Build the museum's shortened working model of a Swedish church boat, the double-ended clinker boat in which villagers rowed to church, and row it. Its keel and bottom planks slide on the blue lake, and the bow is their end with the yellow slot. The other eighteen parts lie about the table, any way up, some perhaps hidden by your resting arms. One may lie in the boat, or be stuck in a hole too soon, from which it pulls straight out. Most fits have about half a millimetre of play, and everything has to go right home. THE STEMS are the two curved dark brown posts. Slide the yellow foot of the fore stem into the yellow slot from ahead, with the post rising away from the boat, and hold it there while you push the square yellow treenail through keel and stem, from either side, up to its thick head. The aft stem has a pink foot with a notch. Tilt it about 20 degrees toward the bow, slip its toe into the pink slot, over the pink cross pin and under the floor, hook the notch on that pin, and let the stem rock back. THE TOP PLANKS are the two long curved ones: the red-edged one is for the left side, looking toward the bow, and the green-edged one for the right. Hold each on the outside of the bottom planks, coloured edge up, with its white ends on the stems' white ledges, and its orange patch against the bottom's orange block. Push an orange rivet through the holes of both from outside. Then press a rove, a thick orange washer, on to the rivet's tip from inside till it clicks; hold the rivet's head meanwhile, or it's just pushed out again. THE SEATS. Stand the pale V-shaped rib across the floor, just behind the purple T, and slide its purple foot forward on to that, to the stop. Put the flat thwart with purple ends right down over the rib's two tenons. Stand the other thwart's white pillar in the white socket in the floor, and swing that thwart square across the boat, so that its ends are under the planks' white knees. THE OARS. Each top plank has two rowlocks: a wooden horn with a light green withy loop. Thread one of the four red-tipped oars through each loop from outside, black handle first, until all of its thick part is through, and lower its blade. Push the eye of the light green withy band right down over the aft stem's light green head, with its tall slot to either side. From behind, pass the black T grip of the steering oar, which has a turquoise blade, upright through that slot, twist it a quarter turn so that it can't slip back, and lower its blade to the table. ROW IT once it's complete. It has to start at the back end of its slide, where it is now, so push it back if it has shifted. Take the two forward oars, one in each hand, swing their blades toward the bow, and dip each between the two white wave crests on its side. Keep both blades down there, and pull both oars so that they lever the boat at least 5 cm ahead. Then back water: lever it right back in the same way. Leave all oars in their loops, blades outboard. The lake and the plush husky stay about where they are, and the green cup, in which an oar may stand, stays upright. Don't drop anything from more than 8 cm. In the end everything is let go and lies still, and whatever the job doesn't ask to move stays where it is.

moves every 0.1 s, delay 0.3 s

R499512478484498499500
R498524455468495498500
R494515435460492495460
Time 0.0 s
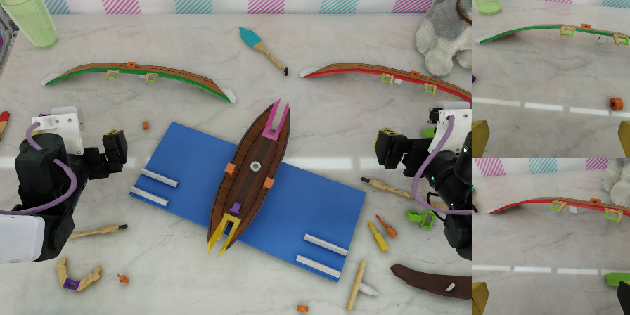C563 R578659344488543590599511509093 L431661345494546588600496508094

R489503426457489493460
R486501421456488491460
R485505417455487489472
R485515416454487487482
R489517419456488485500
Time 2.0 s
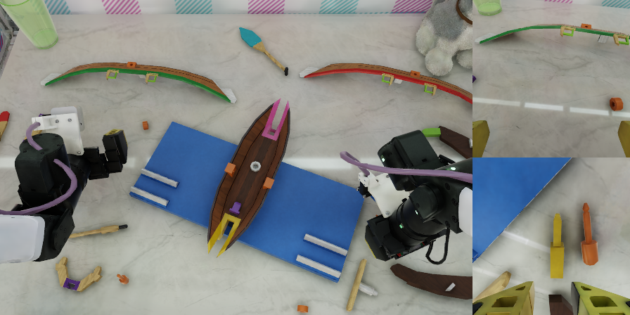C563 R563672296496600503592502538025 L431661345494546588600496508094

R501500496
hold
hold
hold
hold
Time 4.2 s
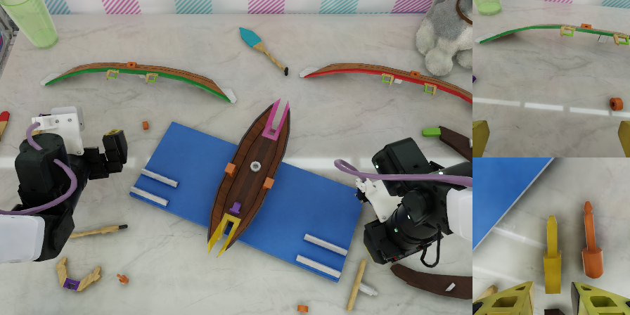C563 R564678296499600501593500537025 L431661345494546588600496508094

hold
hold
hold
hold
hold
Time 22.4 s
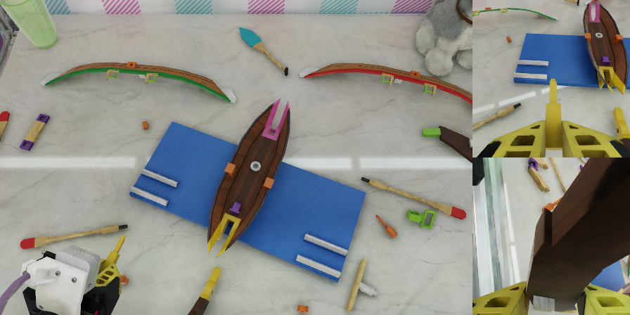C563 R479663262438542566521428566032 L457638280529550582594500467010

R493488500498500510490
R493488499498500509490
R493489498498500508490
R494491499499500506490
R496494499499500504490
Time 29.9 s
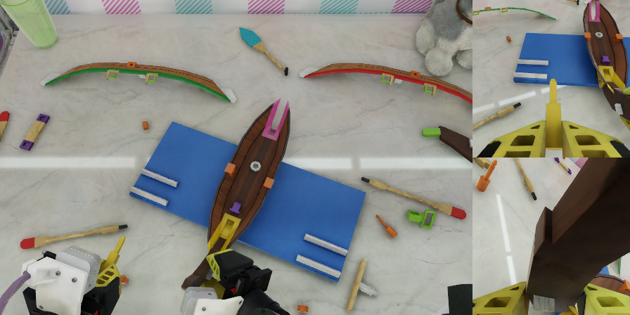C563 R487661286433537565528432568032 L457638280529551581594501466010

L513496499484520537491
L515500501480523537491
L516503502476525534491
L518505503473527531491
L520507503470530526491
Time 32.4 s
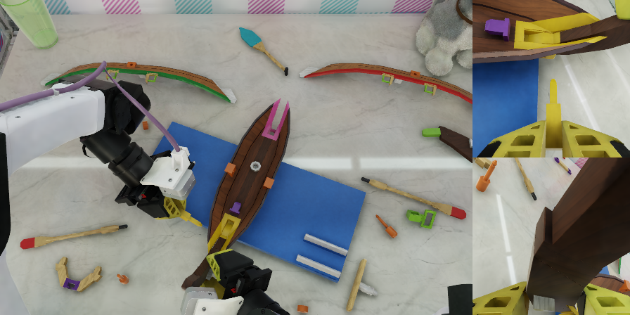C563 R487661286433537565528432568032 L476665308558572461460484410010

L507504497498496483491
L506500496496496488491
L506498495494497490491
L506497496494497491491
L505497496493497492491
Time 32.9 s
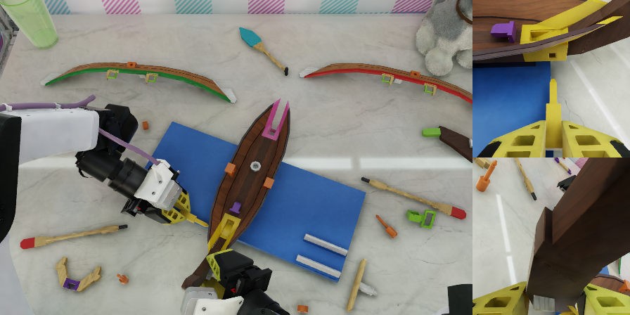C563 R487661286433537565528432568032 L477671309575558467458502409010

L505497496493497493491
L505497495492497493491
L504497496493497494491
L503496496495498495491
L502495496496498497491
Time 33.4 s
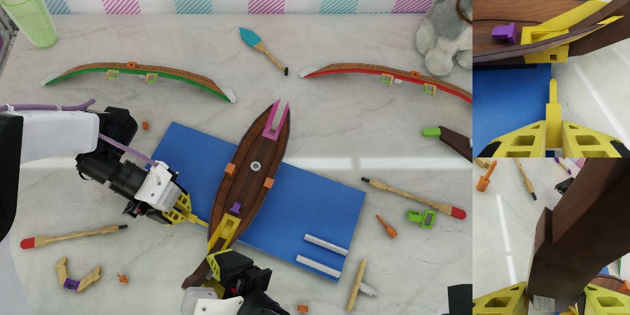C563 R487661286433537565528432568032 L478672309576556467458504409010

L501496497497499498491
L500498497
L500499498
hold
hold
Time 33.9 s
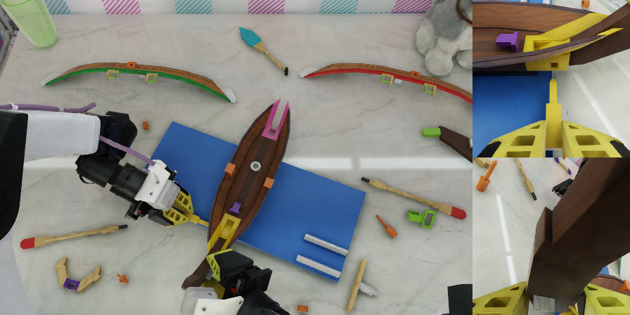C563 R487661286433537565528432568032 L479671308580550467461502408010

hold
L503501499
L506502499
L508502499
L509501499
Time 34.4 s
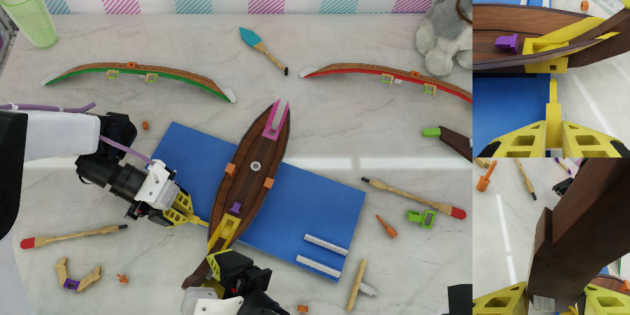C563 R487661286433537565528432568032 L479671308581549467461501408010

L511501499502501501491
L510500500503501501491
L508498503504501500491
L505498505505500500491
L504497505505500500491
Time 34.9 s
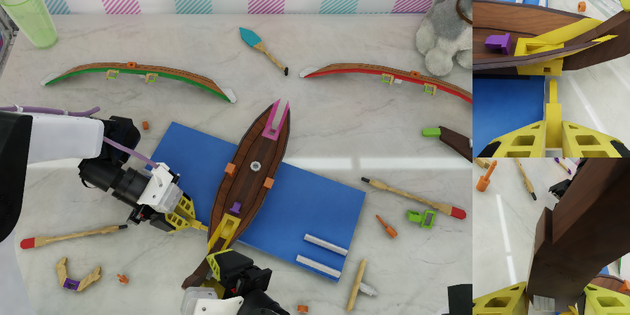C563 R487661286433537565528432568032 L480672306580549465461497408010

L504497505505500500491
L504497506505501499491
L504496505505501499491
L503496504505501499491
L502496504504500500491
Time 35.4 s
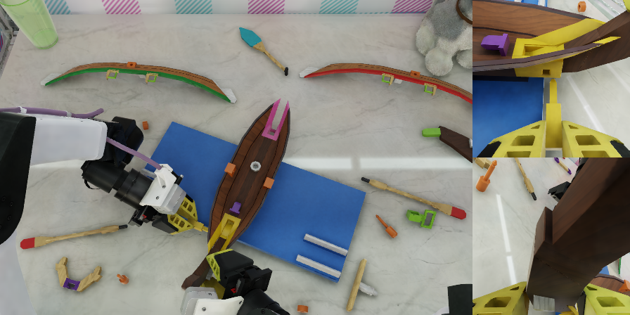C563 R487661286433537565528432568032 L481672305580549465461496408010

L501497503
hold
hold
L499502499
L499501499
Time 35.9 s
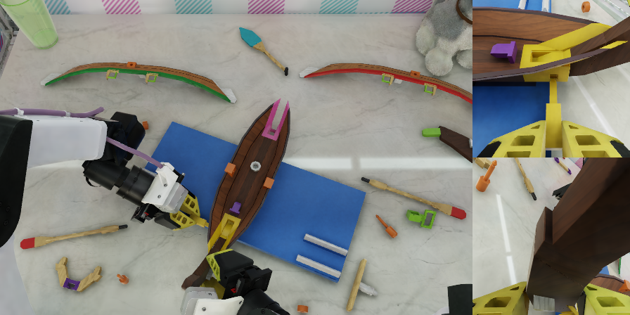C563 R487661286433537565528432568032 L482671307580550467461501408010

L499501499
L499502499
L499501499
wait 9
L500501499
L500501498
L500501498
L500501498
hold
hold
hold
hold
hold
hold
L503500500
L504500501
L506500500
L506500500
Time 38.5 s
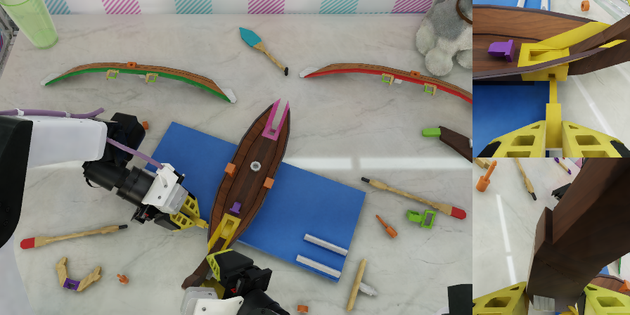C563 R487661286433537565528432568032 L482671306580550466461500408010

L504500501
L504499501
L503498500
L503498501503501498491
L503498501503501498491
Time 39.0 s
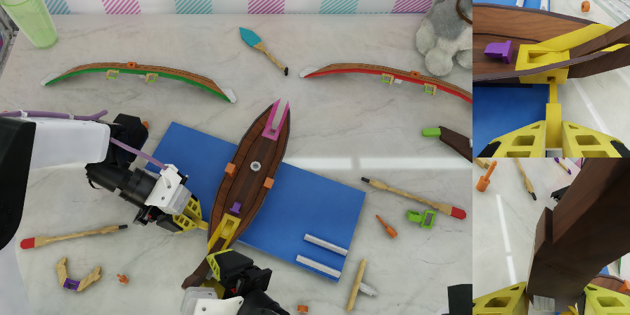C563 R487661286433537565528432568032 L483672306579551466462498408010

L504498501503501498491
L503498501503501498491
L503498501
L503498501
L503498501
L503499501
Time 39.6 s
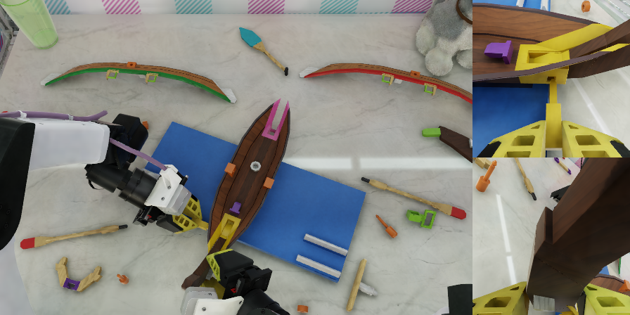C563 R487661286433537565528432568032 L483672306579551466462498408010

hold
hold
hold
hold
L502499500
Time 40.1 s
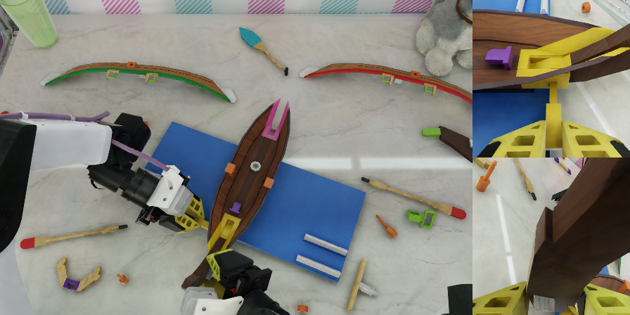C563 R487661286433537565528432568032 L484671306579550466461501408010

L505499500
L506499501
L507499499
L506499497
L504499497
L503499498
L503499499
L502499499
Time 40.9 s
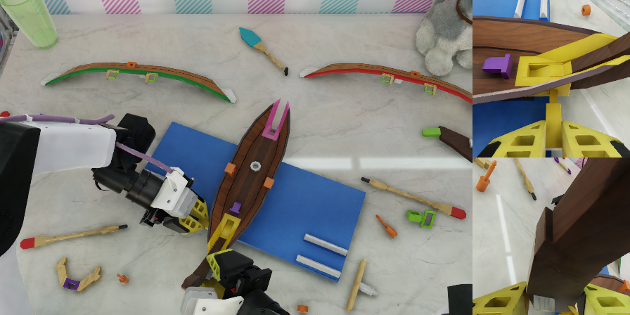C563 R487661286433537565528432568032 L486671305580550466460502408010

L502499499
hold
hold
hold
hold
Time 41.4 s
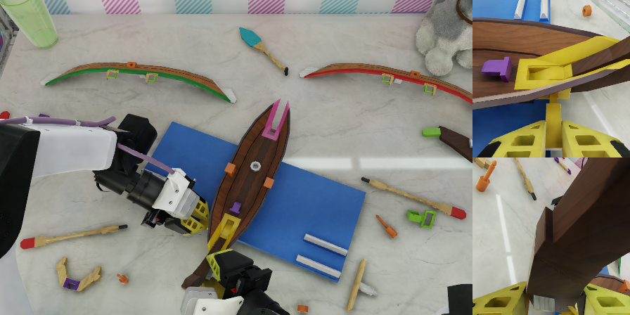C563 R487661286433537565528432568032 L486671305580550467460502408010

hold
hold
L502499500
L505499500
L506499499
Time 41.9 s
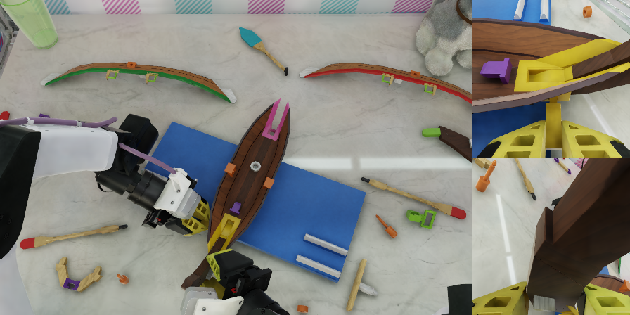C563 R487661286433537565528432568032 L487671304580550466461501408010

L508499497
L506499498
L504499499
L503499499
L502499499
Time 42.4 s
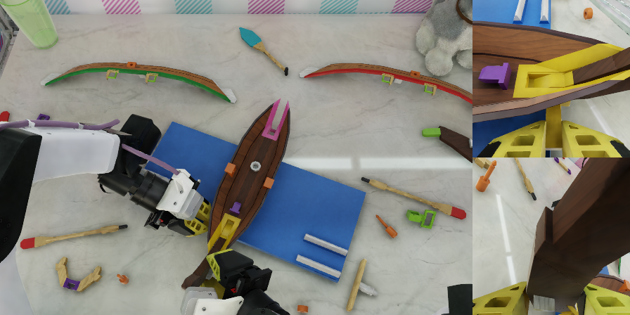C563 R487661286433537565528432568032 L488671304580551467461500408010

hold
hold
hold
hold
hold
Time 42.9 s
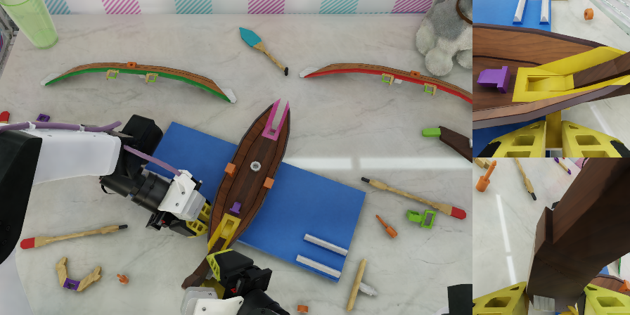C563 R487661286433537565528432568032 L489671303580551467461500408010

hold
L501499500500501499516
L501499500500500499516
L501499500500500499513
L498500503
L497500504
L497500504
L498501503
L499501502
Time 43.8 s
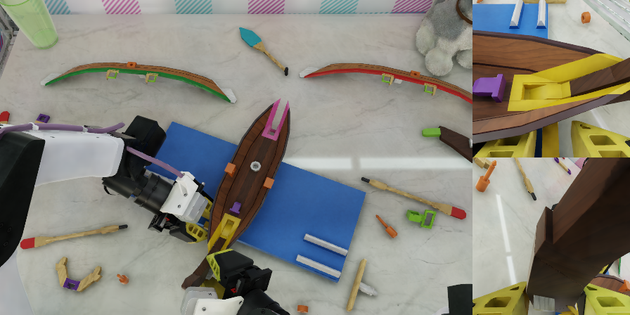C563 R487661286433537565528432568032 L489671303580550466460500408025

L499501502
L499501502
L499501502
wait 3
R500500501500500500514
R500500500500500500514
R500500500500500500512
R501503500
R502504500
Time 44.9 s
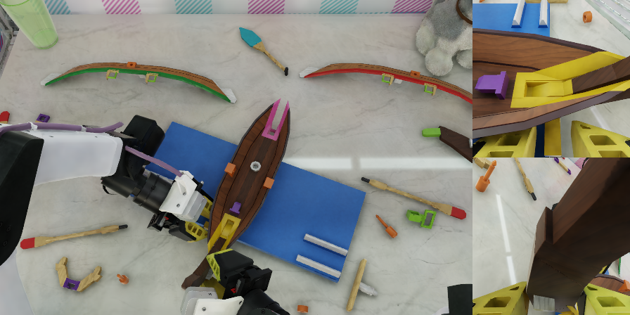C563 R487661286433536565528432567038 L489671303580550466461501408025

R502504500
R502504500
R502504500
R502504500
R502504500
R502504500
R502504500
R501502500
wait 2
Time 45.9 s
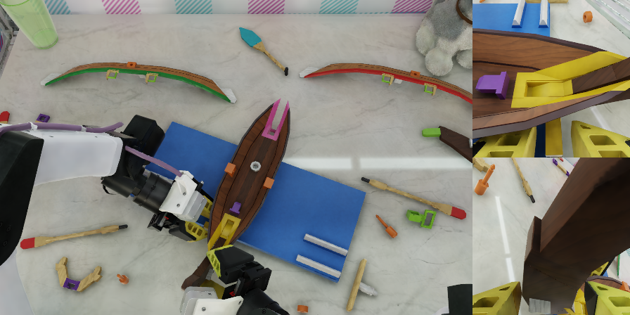C563 R487661286433536565528432567045 L489671303580550466461501408025

hold
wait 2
R513502494499502497500 L494497499499501501500
R526505488499505493500 L489494499
R543506487499509485510 L485492501
R553505488499512480510 L484490504
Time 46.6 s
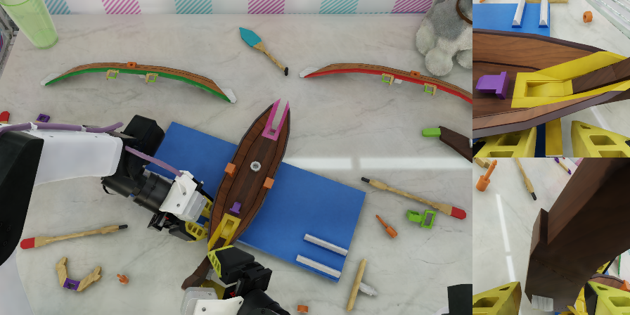C563 R488661286434537565527431567045 L489671303580550466461501408025

R568503503497517475505 L487490507
R582506517496521470500 L489492507500501501500
R585506526493521470500 L493496502
R582503532491521472500 L495499498498501502500
R577502535489519475500 L497501497497501502500
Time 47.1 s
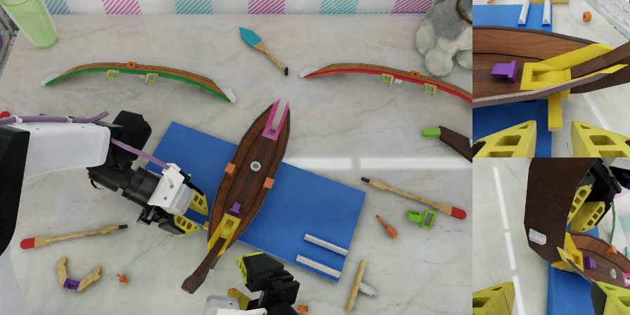C563 R502660283448549570523429567054 L485668306581549468462502408025

R572502533486516478500 L497501498498501502500
R568504532484513481500 L497501498498501502500
R564504531482510483500 L497501498498501502500
R562504531481509485500 L498501499498501502500
R559503532481509487500 L498502499
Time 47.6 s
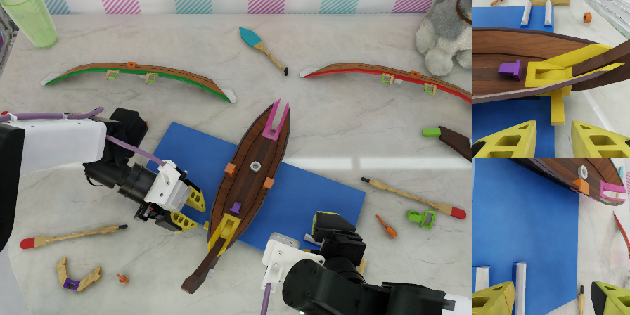C563 R533659299487566574525430567054 L484667306581549468462503408025

R558504533479509489500 L498502499
R558508532477510490500 L498502499
R559511531475511493500
R559511529474512495500
R558513527473513497500
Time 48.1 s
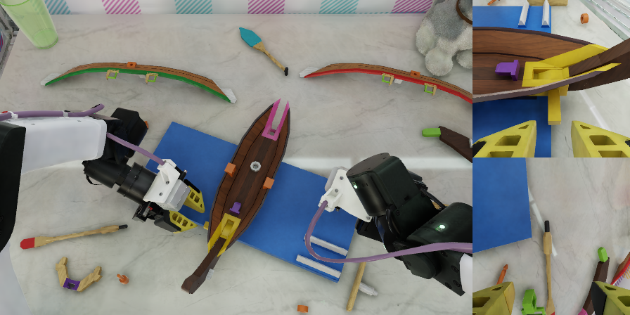C563 R563659316519579558534439572054 L483667306580549466461500408025

R557513524471514499500
R554515521471516502500
R552516519470518504500
R541518513473517506500
R532519507475516508500
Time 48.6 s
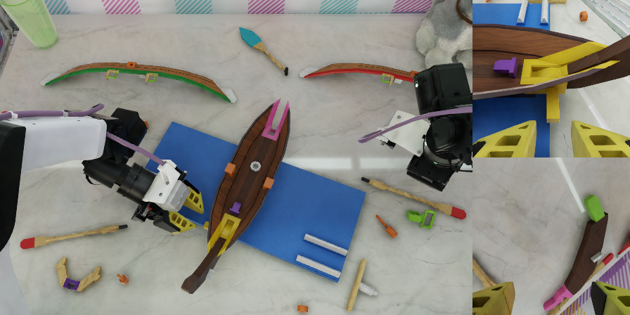C563 R592662334536589527552457574054 L483667306580550466461500408025

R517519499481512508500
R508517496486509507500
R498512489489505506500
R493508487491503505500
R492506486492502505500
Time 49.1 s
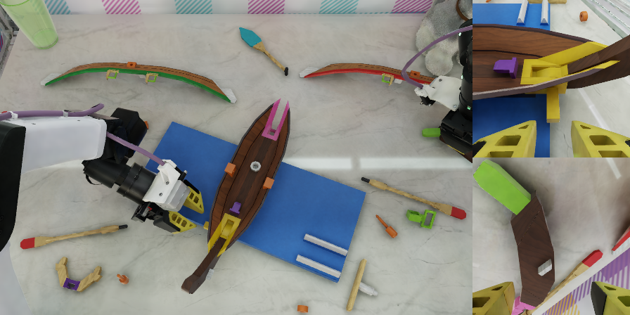C563 R611668347536593500569473567054 L483667306580550466461500408025

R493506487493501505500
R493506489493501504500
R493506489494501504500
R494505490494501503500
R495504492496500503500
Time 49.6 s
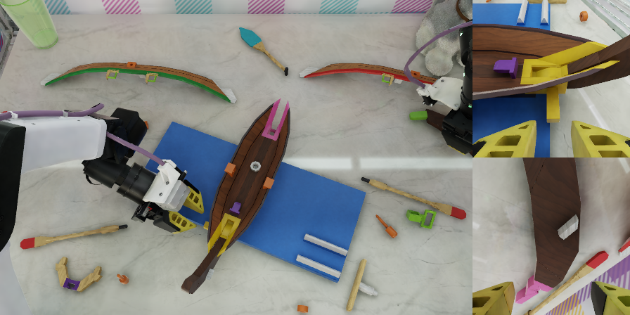C563 R612669346535594496571476566054 L483667306580550466461500408025

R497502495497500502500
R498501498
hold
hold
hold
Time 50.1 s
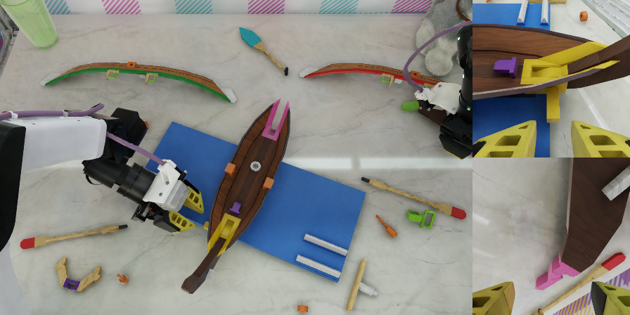C563 R610670344531595491572482567054 L483667306580550466461500408025

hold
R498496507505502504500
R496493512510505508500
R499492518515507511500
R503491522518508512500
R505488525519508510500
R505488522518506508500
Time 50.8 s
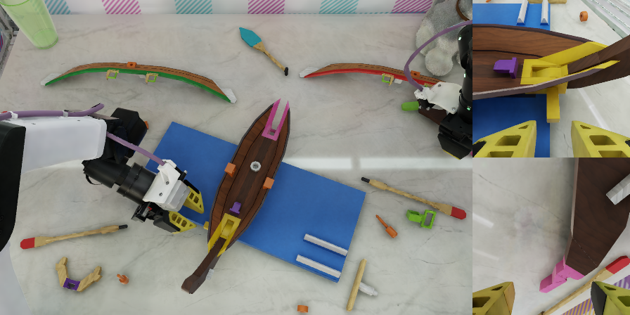C563 R609671344527596491574485565054 L483667306580550466461500408025

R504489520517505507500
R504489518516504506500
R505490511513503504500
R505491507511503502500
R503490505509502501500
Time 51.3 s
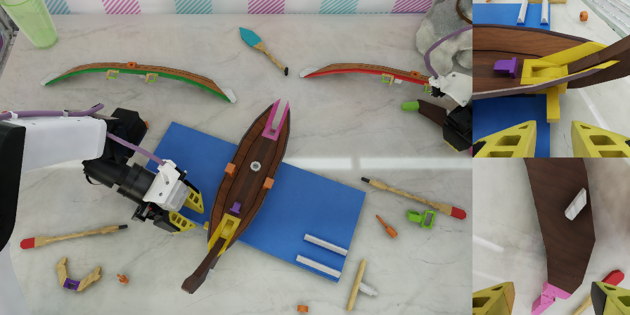C563 R611673349515599502582486556054 L483667306580550466461500408025

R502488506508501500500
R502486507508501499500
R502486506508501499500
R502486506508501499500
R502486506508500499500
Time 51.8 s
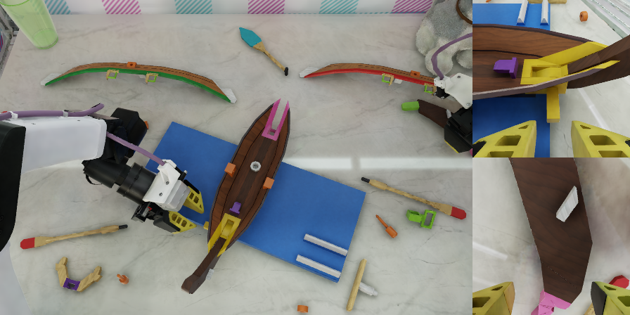C563 R612675349512599504584488553054 L483667306580550466461500408025

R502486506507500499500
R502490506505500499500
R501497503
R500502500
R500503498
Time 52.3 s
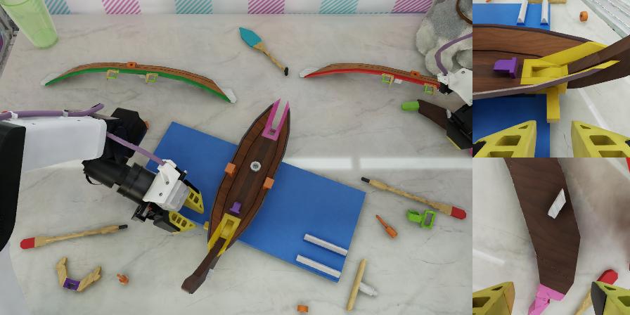C563 R612672349513599509584484552054 L483667306580550466461500408025

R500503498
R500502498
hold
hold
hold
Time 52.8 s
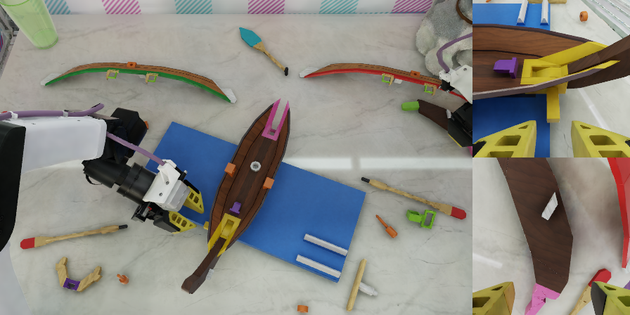C563 R613670350513598511584483552054 L483667306580550466461500408025

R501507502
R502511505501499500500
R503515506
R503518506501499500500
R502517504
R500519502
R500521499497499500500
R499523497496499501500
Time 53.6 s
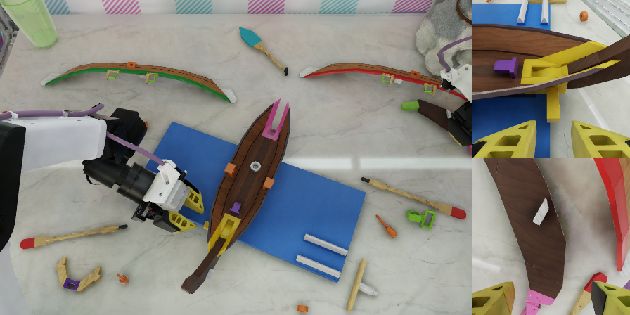C563 R614671352514598514584481551054 L483667306580550466461500408025

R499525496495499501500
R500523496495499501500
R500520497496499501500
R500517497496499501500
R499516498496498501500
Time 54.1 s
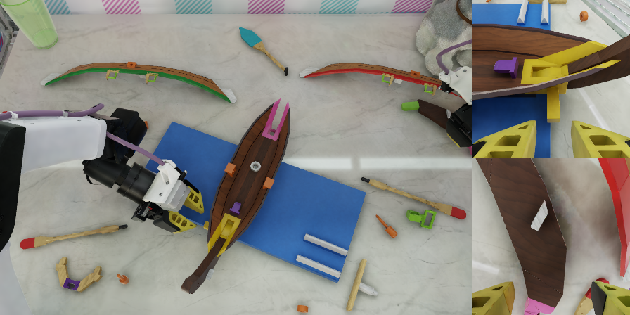C563 R614673352514598515584480551054 L483667306580550466461500408025

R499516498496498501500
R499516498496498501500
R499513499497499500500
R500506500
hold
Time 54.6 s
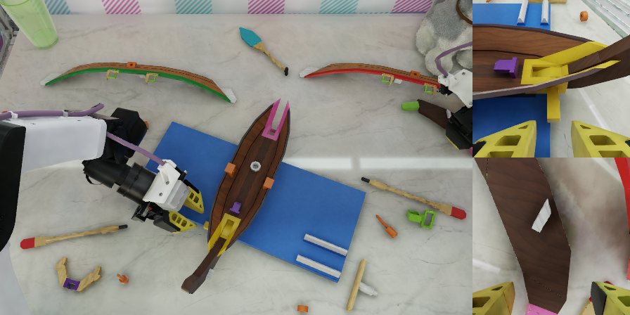C563 R614676351513598513584482551054 L483667306580550466461500408025

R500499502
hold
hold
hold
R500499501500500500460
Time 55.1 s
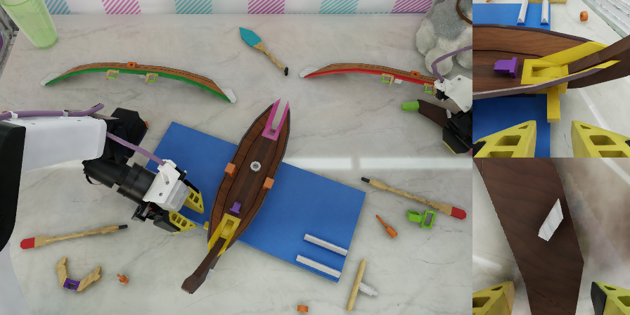C563 R614678351513599511584483552054 L483667306580550466461500408025

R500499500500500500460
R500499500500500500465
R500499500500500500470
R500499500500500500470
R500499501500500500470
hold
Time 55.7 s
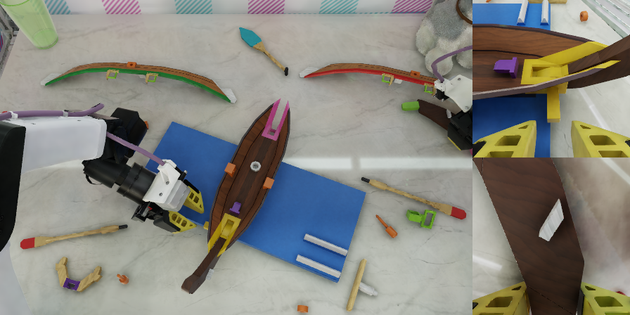C563 R614678351513599511584483552030 L483667306580550466461500408025

hold
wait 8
R502488502502502499490 L497493500496496511500
R504476504503504497490 L492486499492493522500
R502479498510512492490 L498466507495484531509
R499485490516521488490 L504446513499476535509
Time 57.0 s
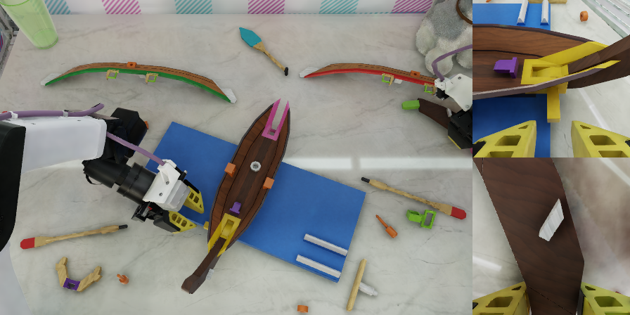C563 R614678352513598512584483552030 L483668306580550466461499408025

R489479470520528487490 L517429516504467531505
R481466464525531487490 L523425519507459525500
R474449459530531492490 L526429520508453514500
R472439458534531496490 L528430525511449505500
R471433460536529502490 L529431529511449494500
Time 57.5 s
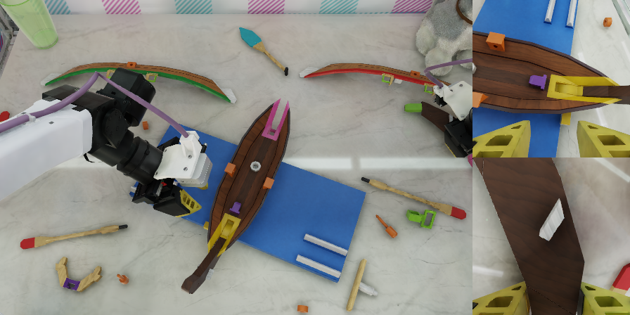C563 R611677344523596516589473537030 L487650310567573483482494402033

R469434461535526507490 L532427532513449485500
R466439462533523513490 L532426533513452475500
R463445459529520518490 L533423532513454469500
R459448459525515524490 L531425531512458463500
R457450461523512528490 L529430528510461460500
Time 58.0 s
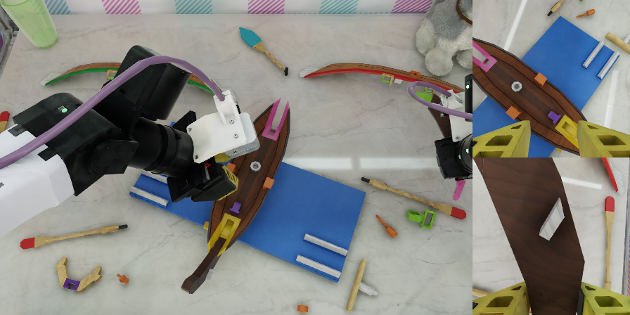C563 R594654327529585543595468500030 L500629312561577520530500405033

R451451466521506534490 L525441525507467460500
R444450471520500539490 L521447523506471460500
R435449479519493543490 L516456520506477465500
R428444485519487545490 L513464518505481470500
R421446492518481546490 L509473514505486478500
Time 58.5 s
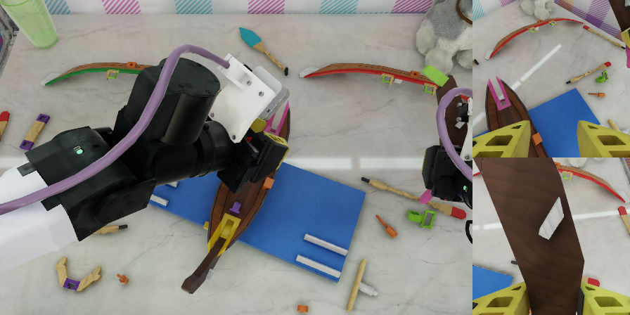C563 R574631314509572569599500486030 L513614317569554548563488424033

R416445498519477548490 L506482512505490485500
R415460505517475544490 L503487509505492490500
R416477508514474540490 L502487507505493492500
R428495512511478531490 L501485506506494492500
R439504516509482525490 L500484505506495493500
